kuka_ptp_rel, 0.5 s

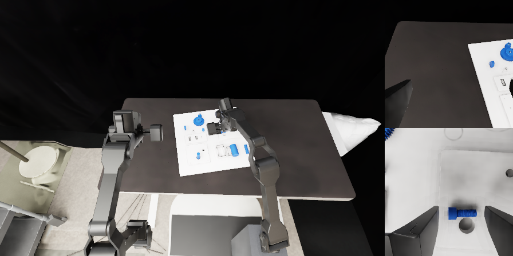R joints 17 133 110 -45 1 4, 518 -96 52, 37 9 -92, 22 -97 0, 40. L joints 1 69 74 -43 0 -1, 353 252 299, 78 0 -62, 2 -100 1, 86. Camera -95 24 945, 57 4 -82, 3 -100 -3

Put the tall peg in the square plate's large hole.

R: PTP_REL {A1 0.12, A2 0.94, A3 -1.25, A4 1.89, A5 0.21, A6 0.45}
R: GRIP(17.6)
